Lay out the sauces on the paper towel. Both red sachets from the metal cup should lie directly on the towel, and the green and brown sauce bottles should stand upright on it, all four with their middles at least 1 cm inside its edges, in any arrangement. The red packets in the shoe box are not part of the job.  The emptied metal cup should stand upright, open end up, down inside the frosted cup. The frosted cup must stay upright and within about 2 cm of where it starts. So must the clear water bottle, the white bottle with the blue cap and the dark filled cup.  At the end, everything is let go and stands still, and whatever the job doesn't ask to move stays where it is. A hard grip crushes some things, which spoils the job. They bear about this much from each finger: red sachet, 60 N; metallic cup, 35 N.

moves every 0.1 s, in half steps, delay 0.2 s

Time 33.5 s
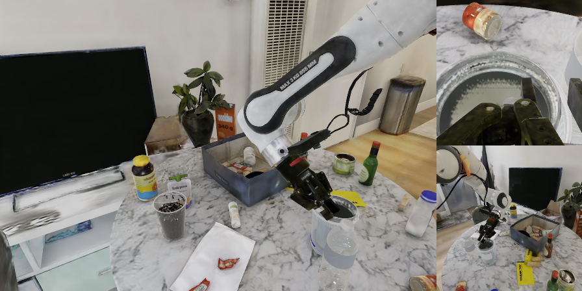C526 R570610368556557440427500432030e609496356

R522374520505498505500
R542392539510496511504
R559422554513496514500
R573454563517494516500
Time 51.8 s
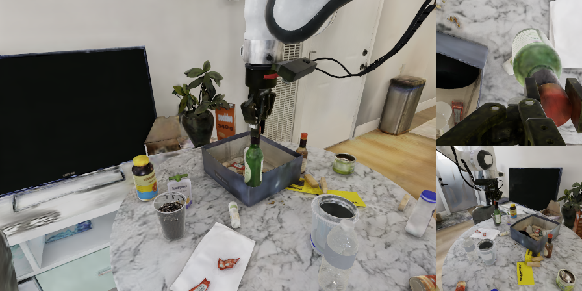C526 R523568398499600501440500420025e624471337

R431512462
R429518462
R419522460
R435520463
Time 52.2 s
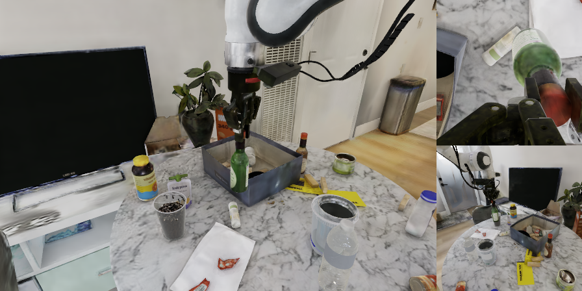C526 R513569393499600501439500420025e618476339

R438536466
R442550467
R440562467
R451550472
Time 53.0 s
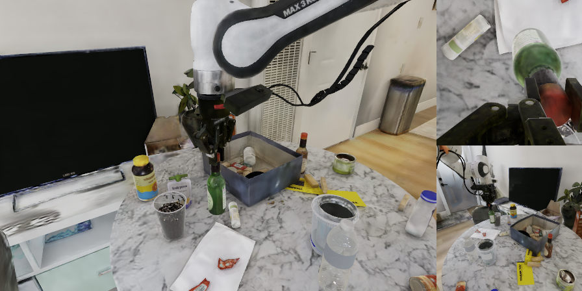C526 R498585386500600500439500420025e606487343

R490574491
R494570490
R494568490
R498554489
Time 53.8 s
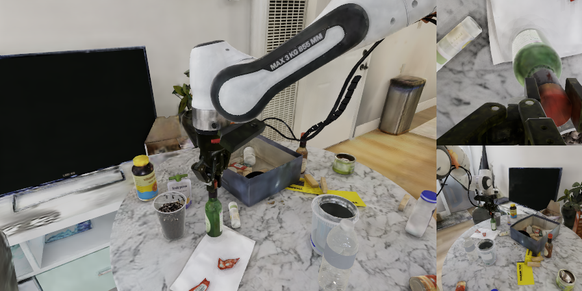C526 R496602386500600499439499421025e602495346

R503528488
R505526489
R505526489
R505526489
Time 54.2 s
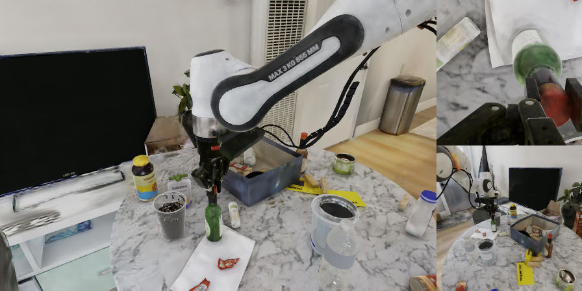C526 R496606386500600499439499421025e601496347

R503524486
R503518486
R505514487
R505514487
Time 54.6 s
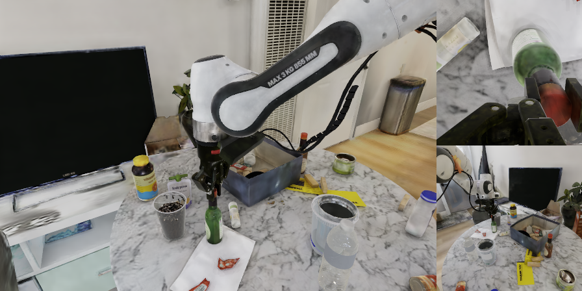C526 R496608386500600499439499421025e600497347

R505514487
R505514487
R505514487
R505514487
R507512487
R509512490
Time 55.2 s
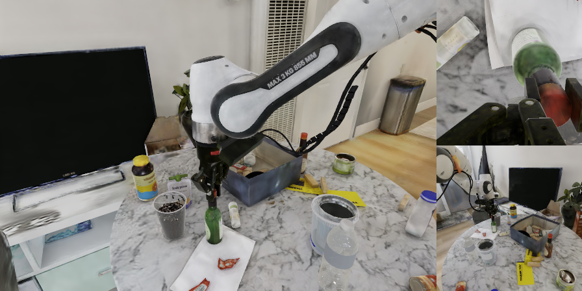C526 R496608386500600500440500420025e600497347

R509510490
R508510492
R508510492
R508510492
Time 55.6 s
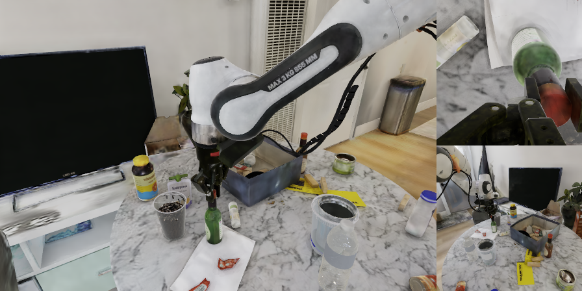C526 R496608386500600501440501420025e600497346

R508510492
R508510494
R508510494
R506510493
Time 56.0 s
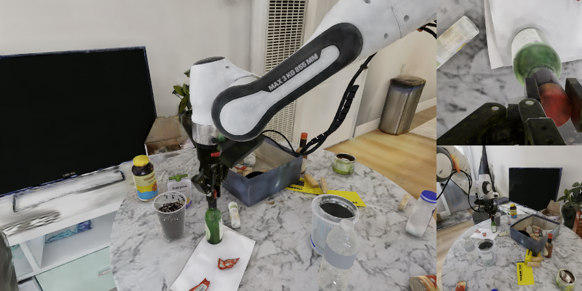C526 R496608385500600501440501420025e600497346

R506510493
R506510493
R506510493
R506510493
R506510493498500500523
R506510493498500500523
R506510493498500500523
R502502499498500500515
R497492503498500500505
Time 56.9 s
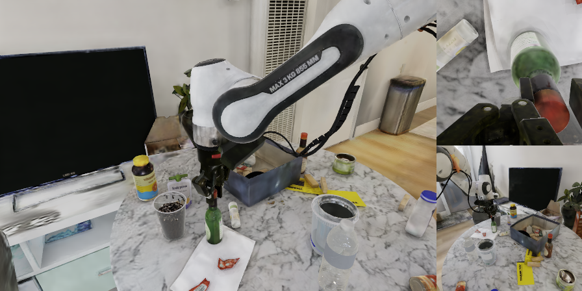C526 R497611384501600500440501420045e600496346

R494488507
R494488507
R495490505
R497492503
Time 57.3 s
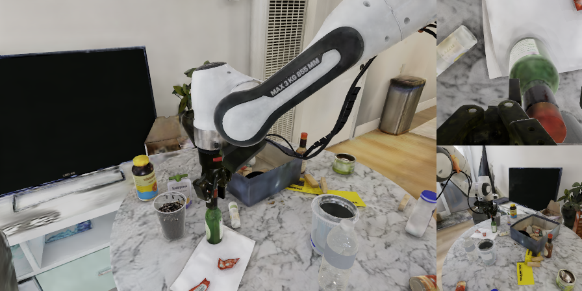C526 R497610384500600501440500420047e600497346

hold
hold
hold
R501476496
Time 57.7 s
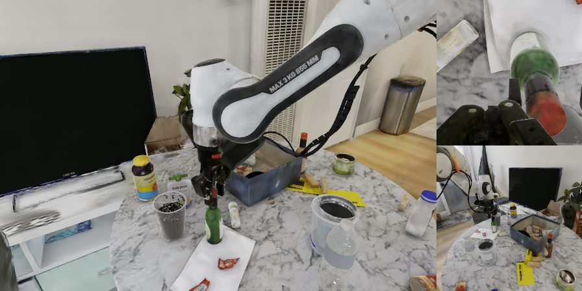C526 R497609385501600501440501420047e600496346

R499448496
R514410512500500502500
R529378526500502502500
R553396544501504502500
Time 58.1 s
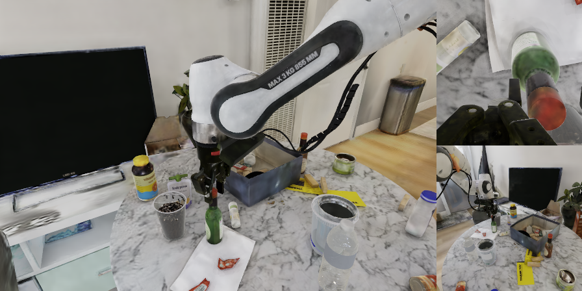C526 R496605386501600500439501421047e601495346

R569426554501506502500
R581462557500508500500
R570490536
R570498536500506500500
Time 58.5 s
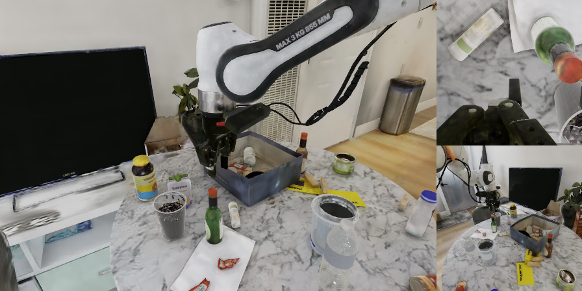C526 R502591395499600501436500423047e606489346

R569498538502506500500
R575494547503506503500
R562492540503504505500
R565492545503504505505
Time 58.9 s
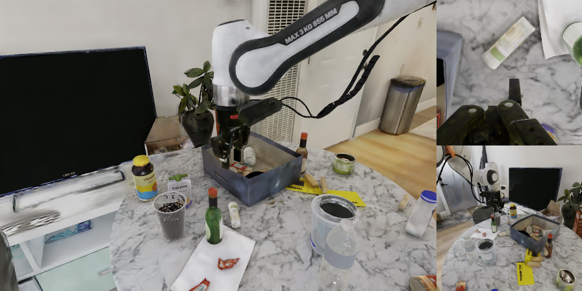C526 R512592404501600500432501426047e611486348

R567492547505506505505
R573494555505508505500
R560494541505506505500
R561494544505506503500
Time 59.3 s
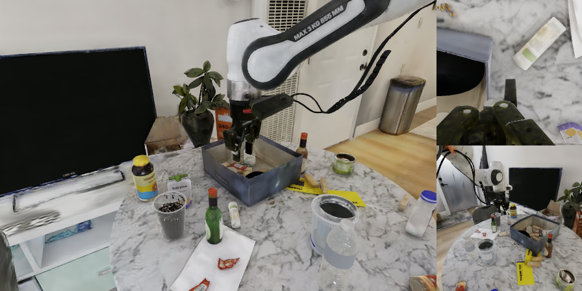C526 R520591412500600501430500429052e615485349

R563494544505506503500
R570494552505506505500
R560494541505504505500
R561492546505506505500
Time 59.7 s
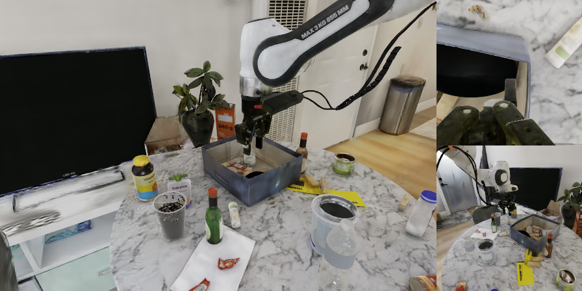C526 R528591420500600502427501432052e618483351

R563492546505506505500
R567492554505506505500
R558494541503504505500
R559494543505506503500
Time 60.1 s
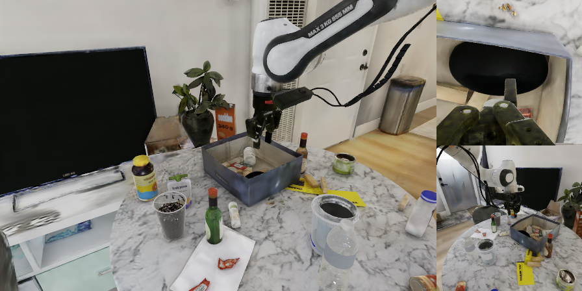C526 R538591430499600502424501435052e622482353

R560494548505506503500
R565494553505508505500
R555494542505506505500
R556492547505506505505
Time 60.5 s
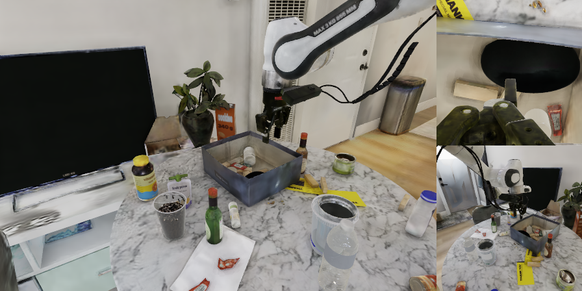C526 R546591437499600503421501438052e624482354

R558492549505506503505
R562492556505506503500
R550492547505504505500
R551492554505506505500
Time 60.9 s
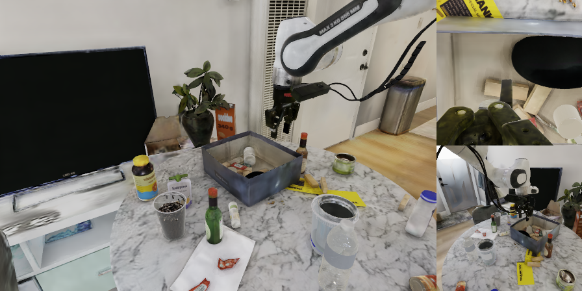C526 R555591445499600504419501442057e627482356

R552492558505506505500
R556492567505506505500
R544496556505504503500
R545504560505504503500
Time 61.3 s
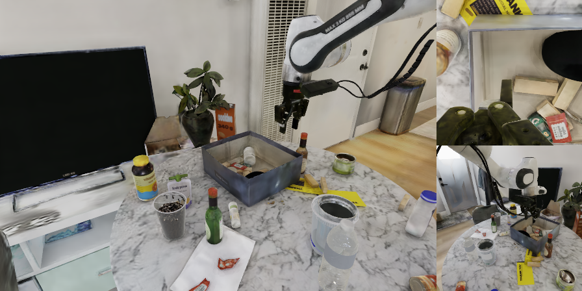C526 R564589453498600504416500445057e630482358

R544510562503506503500
R551514570503506505500
R541514561503504505500
R540520557
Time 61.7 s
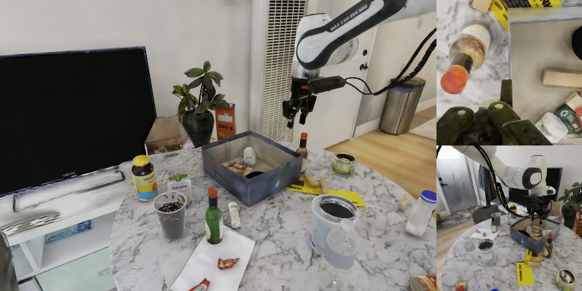C526 R572589461497600506414501448057e632484360

R531522551
R525522547503500503500
R522522545
R519518540
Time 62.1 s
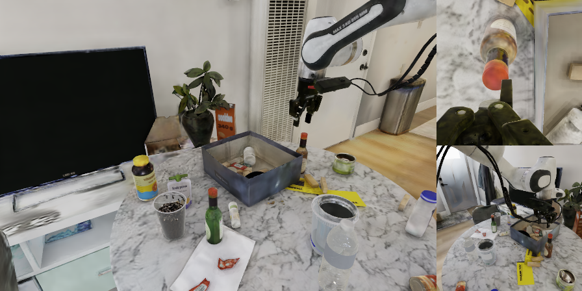C526 R579591468497600506414500450057e633486364

R511514530
R508512527
R506512524
R506512524
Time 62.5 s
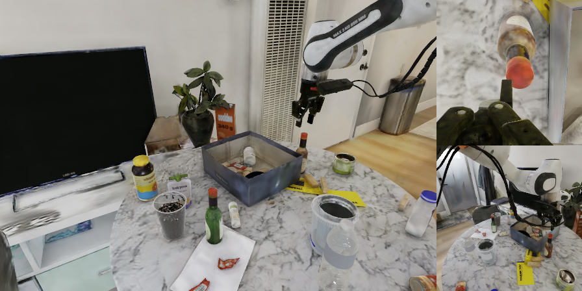C526 R582594472497600506413500450057e634489366

R508512525
R509514523
R509514523
R505510520
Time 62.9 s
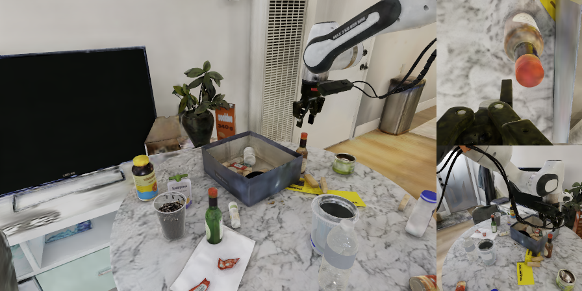C526 R583595474497600506413500450057e634490367

R502508517
R499504514
R497504512
R498504510
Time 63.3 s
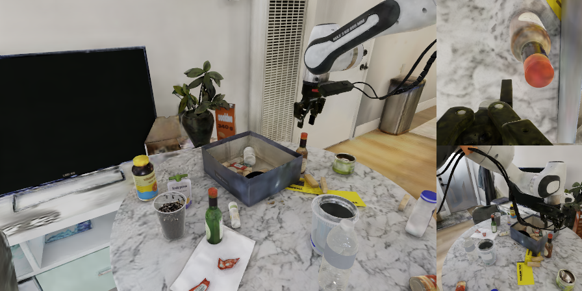C526 R584596475497600506413500450057e634491368

R498504510
R498504510
R498504508
R499502506
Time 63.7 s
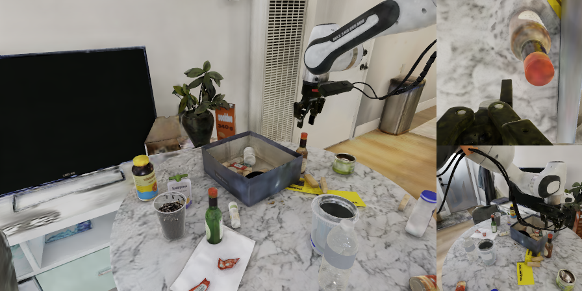C526 R584596475496600506414500450057e634491368

hold
hold
hold
hold
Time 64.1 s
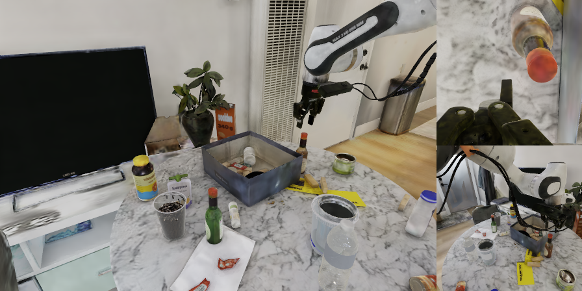C526 R584596476495600507414500449057e634492369

hold
R500520498
R502542499
R503562497
R503576497
R503570495500500498494
R503558495500500498494
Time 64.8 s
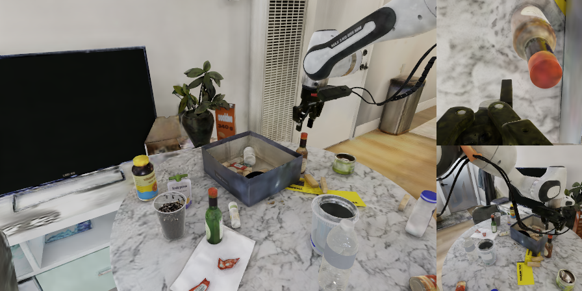C526 R584603477495600507414499450057e634494370

R502534492500500498492
R501516494
R503504495500500498491
R503500495500500498495
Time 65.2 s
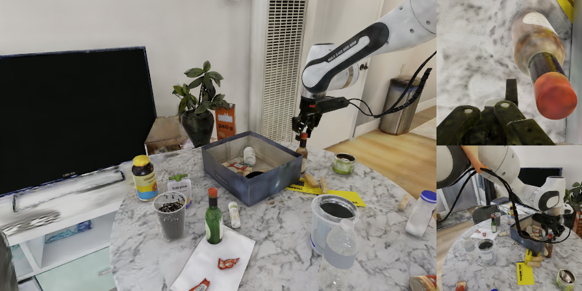C526 R584610477495600507414499450047e633497372

R503500495500500498460
R503498495500500498460
R503498495500500498461
R503500495500500498471
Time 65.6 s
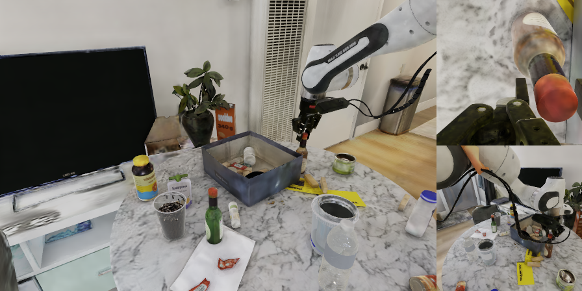C526 R584610477495600507414499450028e633498372

R503500495500500498474
R503500495500500498474
R503500495500500498474
R503500495
R503500495
R503500495
R503500495
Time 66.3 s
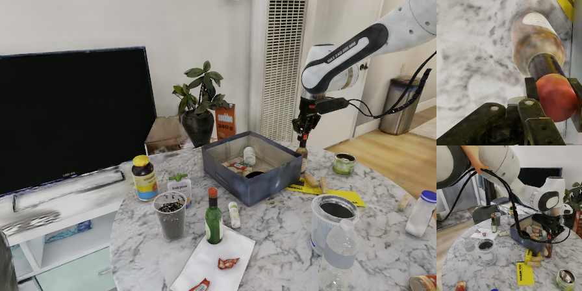C526 R584610477495600507414500449025e633497372

R503478495
R503458497
R503432497
R502408499
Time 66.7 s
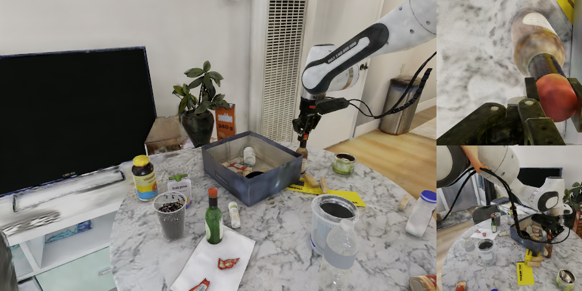C526 R584610476495600508414500449025e633496371

R503406497
R503414497
R503440497
R501462496
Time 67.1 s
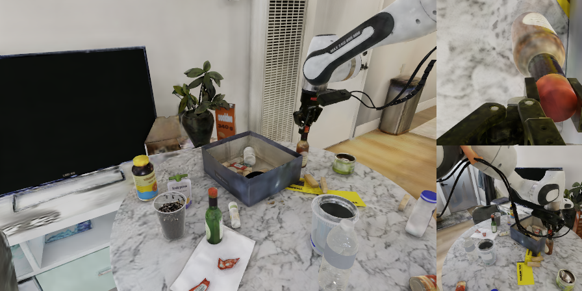C526 R584600476496600509414501449025e634493369

R501478496
R500484498
R500484498
R498482500
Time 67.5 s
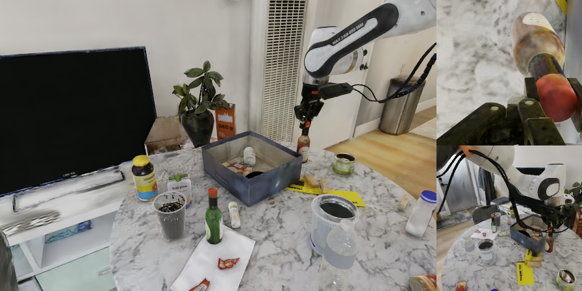C526 R584598476496600508414501449025e634491368

R498482501
R498484501
R497490503
R497496505
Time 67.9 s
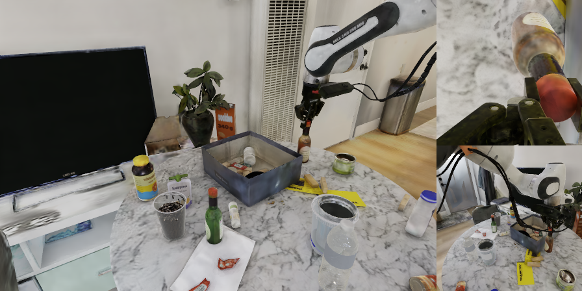C526 R585595475497600508414501449025e634490368

R497502505
R495504503
R495506503
R493506502
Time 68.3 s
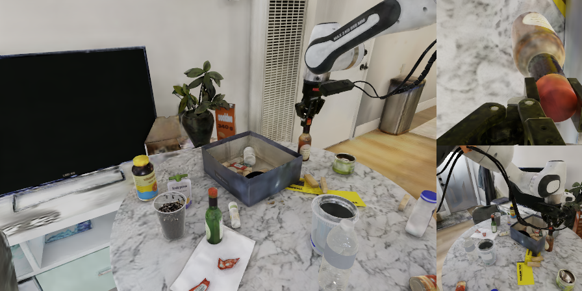C526 R585595476497600508414501450025e634490367

R495506503
R495506503
R497504503
R497504503
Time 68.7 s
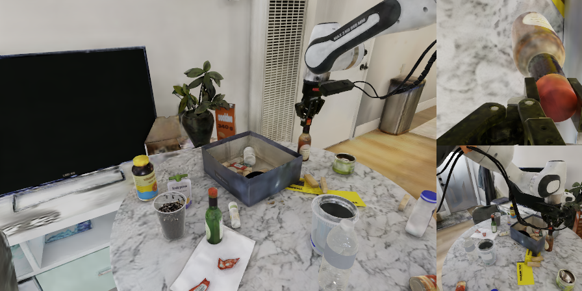C526 R585595476496600507414501450025e634490368

hold
hold
hold
hold
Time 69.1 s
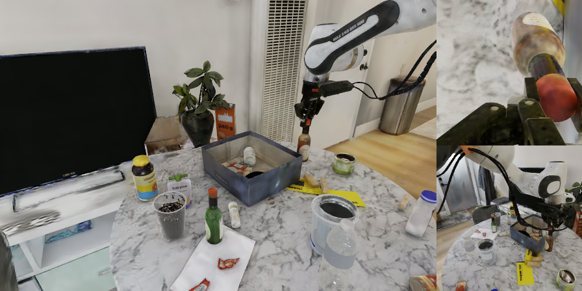C526 R584596476496600507414500450025e634491368

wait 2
R500472498
R500444498
R500400498
R503362495
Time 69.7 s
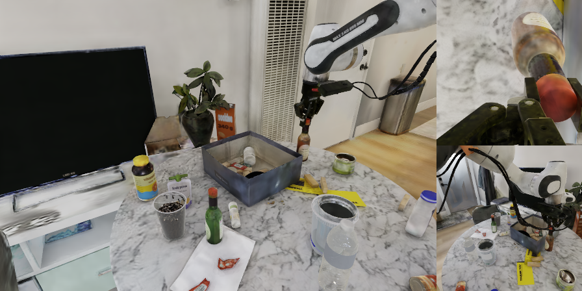C526 R584594477496600507414500450025e635490368

R498340481
R493334469
R476378445500494500490
R464424427500494500490
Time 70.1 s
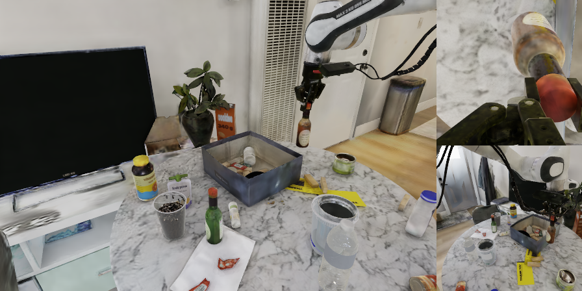C526 R583573477495600508413500450025e635486364

R455462413499492498490
R471490427499494496490
R474498422499496496490
R475500418501496496490
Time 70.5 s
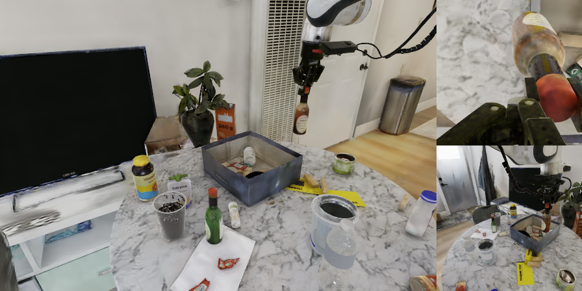C526 R575563468494600507416499446025e635480359

R469498410501496496490
R477496426
R473496425504496499490
R472496423506496499490
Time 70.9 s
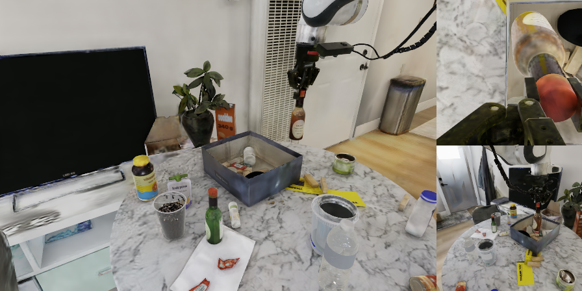C526 R567563457495600504418498443025e634477354

R467498416506494499490
R476498430507496498490
R474496428507496498490
R475496426507496498490
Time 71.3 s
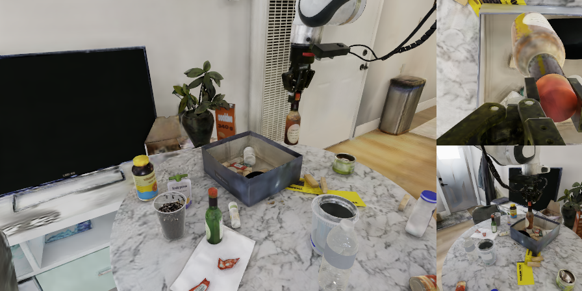C526 R560563447494600504420498440025e633474349

R468498420507496498490
R479498433507496498490
R477498433509496498490
R476496430509496498490
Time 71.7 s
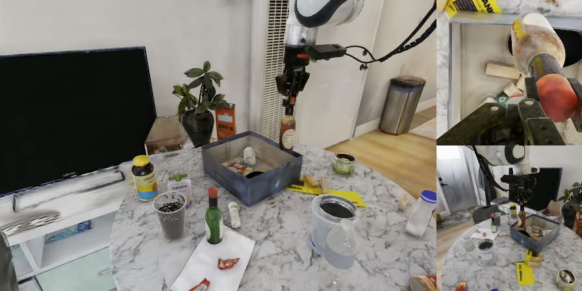C526 R554563438494600503422497438025e633472345

R472498423509494498490
R480496438509496498490
R479496435509496498490
R477496435509496498490
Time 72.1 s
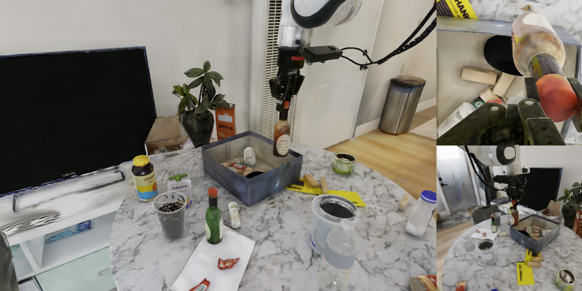C526 R547563428494600503424497435025e632470341

R471498427509494498490
R479498441509496498490
R478498439509496498490
R476498439511494498490
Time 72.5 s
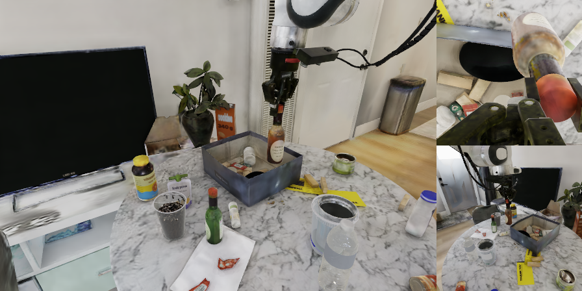C526 R539563416494600502426497433025e631469338

R470498431511494498490
R481498444511496498490
R479498441511496498490
R477498441511494498490
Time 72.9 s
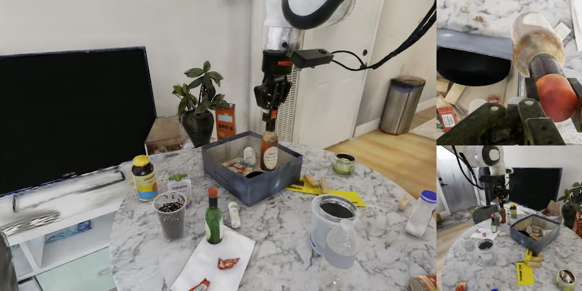C526 R533563406493600502428496430025e630468335

R471498435511494498490
R478498447511496498490
R476498445511496498490
R475498442511494498490
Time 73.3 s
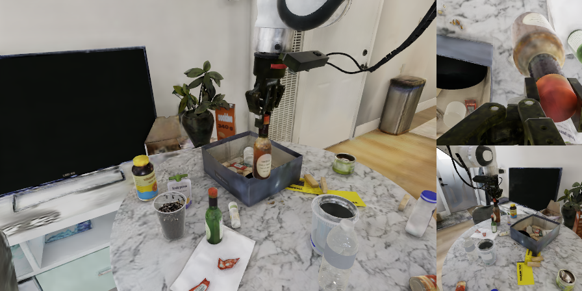C526 R527563397493600501431496428025e629468333

R469498435511494498490
R477498449510496500490
R476510449508496500490
R473524450508494500490
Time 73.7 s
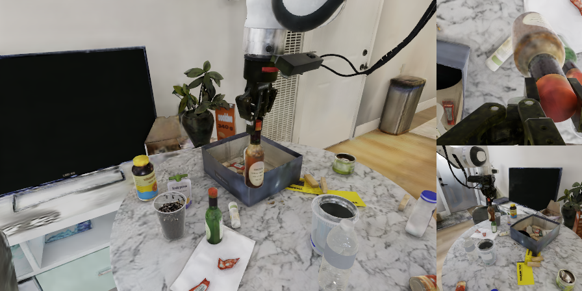C526 R520563387493600502433497426025e628467331

R466534444510494500490
R473532458510496500490
R482554473508498500490
R492574490508498500490
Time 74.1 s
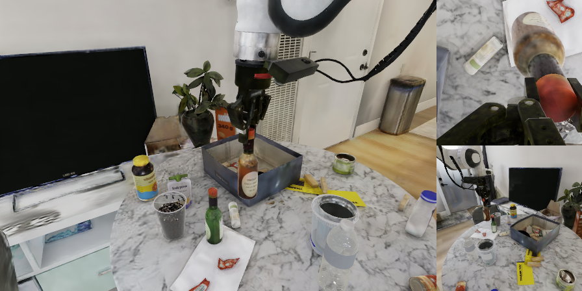C526 R515566377494600502435497424025e625468331

R497592497508498500490
R498578501508500500490
R500582502508500500490
R501582504508500502490
